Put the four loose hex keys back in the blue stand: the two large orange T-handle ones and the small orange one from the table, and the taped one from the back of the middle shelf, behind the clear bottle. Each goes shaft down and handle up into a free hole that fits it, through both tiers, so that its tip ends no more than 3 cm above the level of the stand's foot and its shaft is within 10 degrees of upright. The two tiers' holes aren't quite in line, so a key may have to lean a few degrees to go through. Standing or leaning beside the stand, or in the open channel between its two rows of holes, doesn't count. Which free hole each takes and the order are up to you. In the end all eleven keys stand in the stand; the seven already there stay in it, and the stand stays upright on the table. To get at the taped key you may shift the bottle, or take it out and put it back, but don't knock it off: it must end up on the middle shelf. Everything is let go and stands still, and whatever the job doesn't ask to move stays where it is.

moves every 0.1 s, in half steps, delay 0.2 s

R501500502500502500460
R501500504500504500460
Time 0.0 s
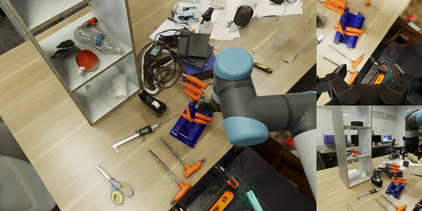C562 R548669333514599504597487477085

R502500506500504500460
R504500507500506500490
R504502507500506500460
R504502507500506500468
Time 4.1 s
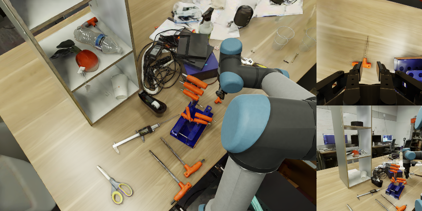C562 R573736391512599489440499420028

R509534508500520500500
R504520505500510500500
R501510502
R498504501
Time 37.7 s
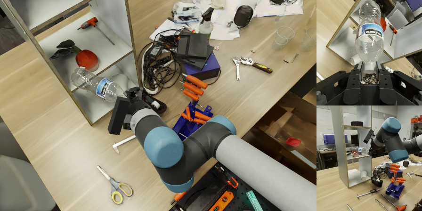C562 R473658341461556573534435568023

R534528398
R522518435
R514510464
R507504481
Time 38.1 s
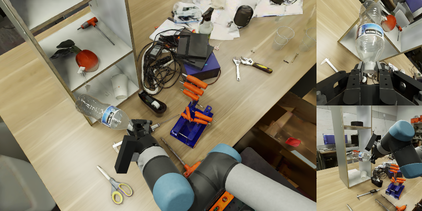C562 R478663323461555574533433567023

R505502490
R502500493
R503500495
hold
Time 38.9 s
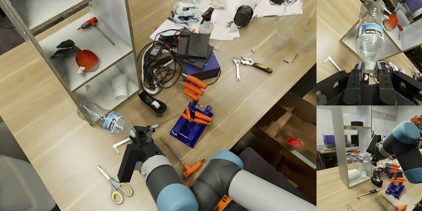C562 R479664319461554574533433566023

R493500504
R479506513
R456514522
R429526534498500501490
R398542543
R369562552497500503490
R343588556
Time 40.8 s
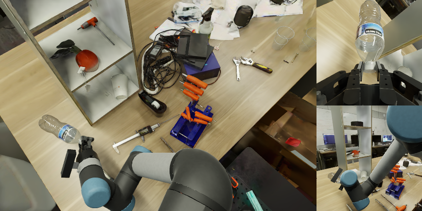C562 R422717330459556572536437569023

R449672461
R464632469
R479588479
R488552487
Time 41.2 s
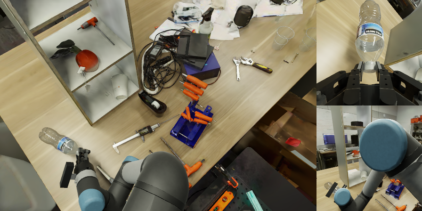C562 R414740325459556572537438569023

R494528493
R497516497
R498510499
R498506499
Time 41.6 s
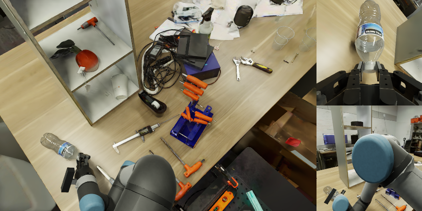C562 R412748323458556572537438569023

R498504501
hold
hold
hold
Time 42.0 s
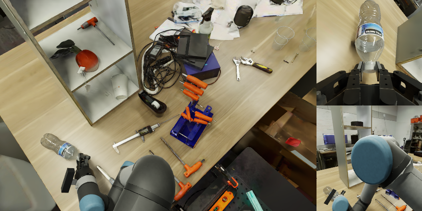C562 R412749323458556572537438569023

hold
R500504500
R500510500
R500510500498500501518
R500508500498500501518
R500506500498500501518
R500504500498500501518
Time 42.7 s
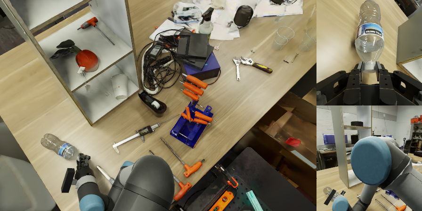C562 R411750323459556572537438569023

R501502502500500500517
hold
hold
hold
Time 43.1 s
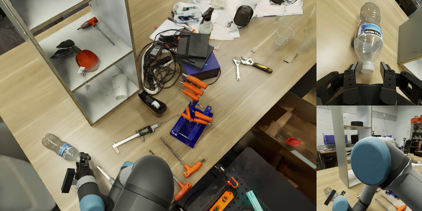C562 R411750323458556572537439570041

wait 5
R512482478
R524466455
R545432482499506502500
R560404513495510506500
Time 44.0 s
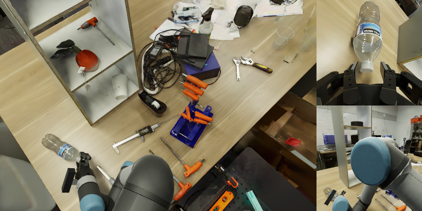C562 R412750323459556572537438569041

R573382549495516510482
R581368576493520512482
R585362589492524515482
R568392572493520512490
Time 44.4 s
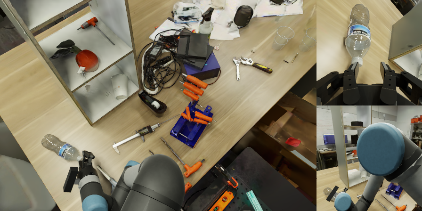C562 R418740323460556573541440569041

R568392573494520514491
R569388577492522515500
R576378586492524515500
R582368592491526517500
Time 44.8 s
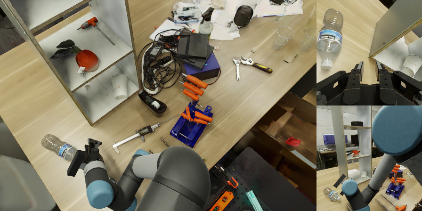C562 R427726333464556574550444566024

R566396572493520512500
R566394574493520512500
R569390577493522512500
R576378586492524515500
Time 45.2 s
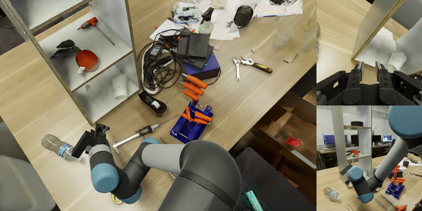C562 R435712344467556576560450563023

R582368592491526517500
R565396570493520512500
R566392574494520514500
R567388576494522514500
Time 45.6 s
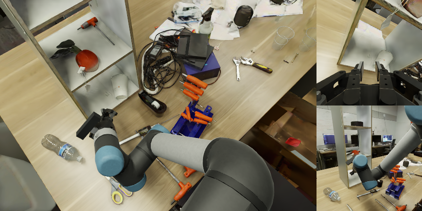C562 R444699354472557577568455558023

R574376586492524515500
R580366593491526517500
R564392573494520514500
R566390574494522514500
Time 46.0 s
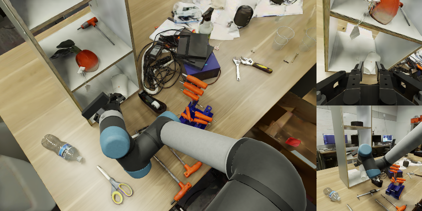C562 R452686363476558578576461553023

R569386577494522514500
R574374586492524515500
R560398568493520512500
R544426547495514510500
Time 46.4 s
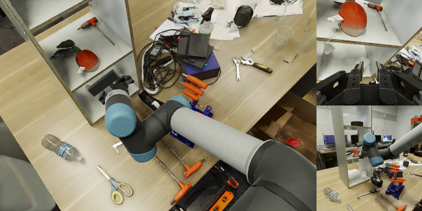C562 R460673373480559578582467546023

R525454526498508507500
R512474511
R505484503
R502490499
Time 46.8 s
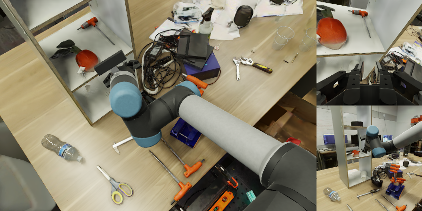C562 R466663380482560578587472541023

R501492498
R501496498
hold
hold
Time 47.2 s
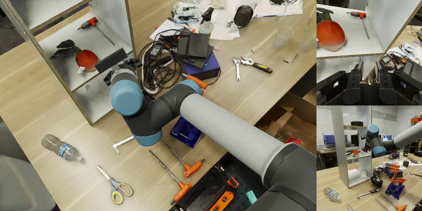C562 R467662381482559578587473541023

hold
hold
R500504500
R500504500
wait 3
R496502507
R483498526
R466494554499504502500
R447488589497508505500
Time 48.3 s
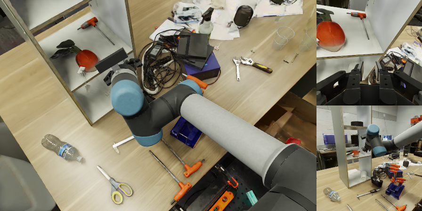C562 R467662381482559578587473541023

R428488622498510507500
R414488651496514507500
R403494671497516509500
R399502683497518509500
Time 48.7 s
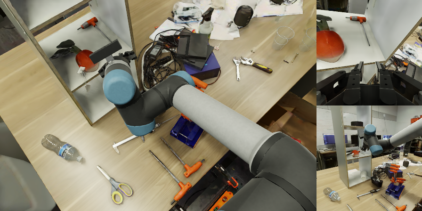C562 R461661390483560578588474539023

R398512688497518511500
R401522683497518511500
R410530671497518511500
R420536656498516509500
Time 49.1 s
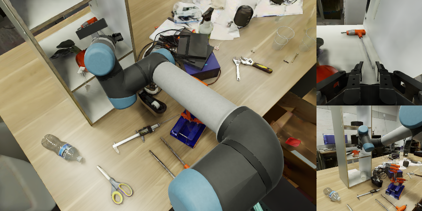C562 R449661411486560579592478533023

R434536633498514509500
R449534607498512507500
R463528578499510504500
R478518551499506504500
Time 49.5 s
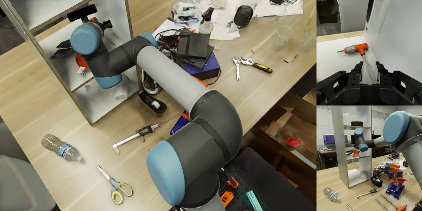C562 R438665430488560579595483527023

R488512531
R494506516
R498502509
R500500506
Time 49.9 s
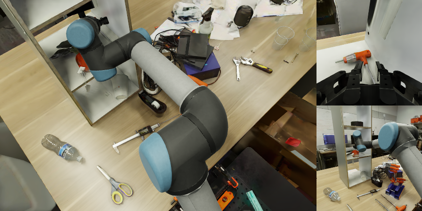C562 R435667437489561579596484525023

hold
hold
hold
hold
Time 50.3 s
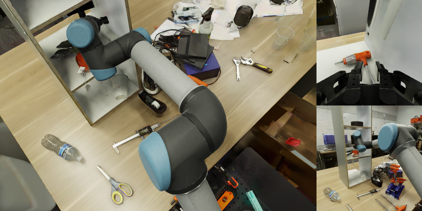C562 R435667438489560579596485524023

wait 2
R502512499498502499500
R504534505495506497500
R506544507495508497500
R504538507495508497500
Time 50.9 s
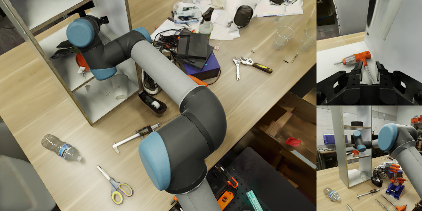C562 R435668438490561579596485524023

R503528503498506499500
R501516502
R500508500
hold
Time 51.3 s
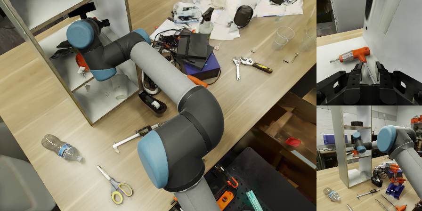C562 R436672439493562578596485522023

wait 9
R500502500
R499502502
R497504503500498500500
R497506505
R495506506
R497506505501496502500
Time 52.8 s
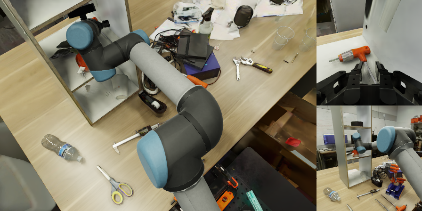C562 R435673439493562578596484521023

R497504505
R500504506
R502506506
R504508507
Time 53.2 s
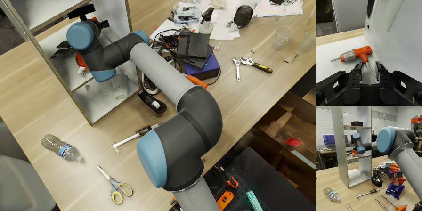C562 R435674439492562578596485522023

R504510507
R504512507
R504512507
R504510507
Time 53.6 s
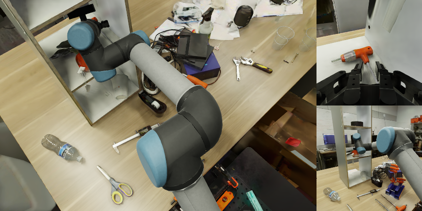C562 R434674439491562578596485523023

R505508509
R505508509
R504506507
R504506507
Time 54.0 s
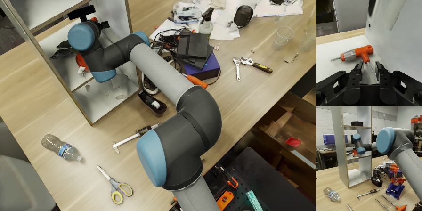C562 R434675440491562578596485523023

R506506507
R506504507
R506506505
R506506505
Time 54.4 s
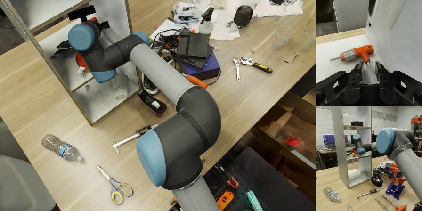C562 R434676440491562578596485523023

R506508505
R506508505
R506510505
R506510505
R500500500
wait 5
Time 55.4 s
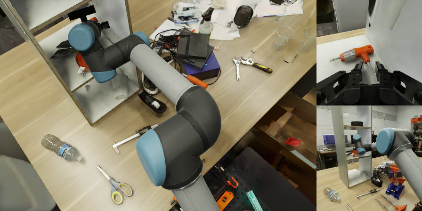C562 R434676440491562578596485523023

hold
hold
R497500497499492502500
R495500491495484504500
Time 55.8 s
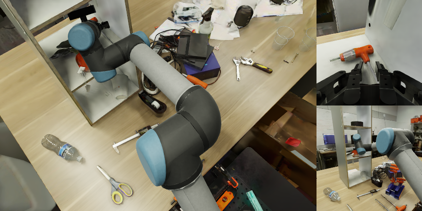C562 R434676440491562578596485523023

R495500489493480504500
R494500487489478505500
R494500487489478503500
R494500487489478503500
R496500487489480503500
